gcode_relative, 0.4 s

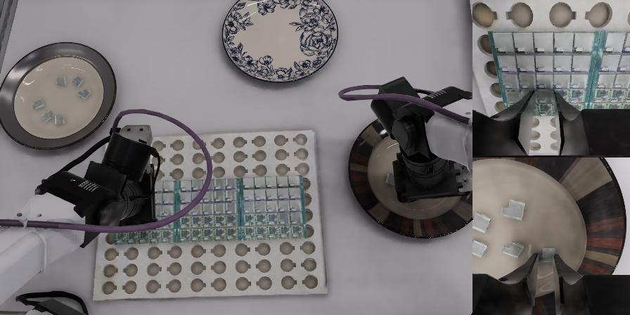R 259 -210 24, -3 -34 -94, -100 -2 4, 18. L 208 234 36, 35 2 -94, 6 -100 0, 22. Camera -2 5 854, 36 9 -93, 4 -100 -8

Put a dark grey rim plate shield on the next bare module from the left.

T1 G91 G1 X10.3 Y7.1 Z31.2 A2.9 B-5.9 C0.5 S13.3
T2 G91 G1 X10.4 Y-3.0 Z24.1 A-2.6 B-5.7 C0.6 S21.5
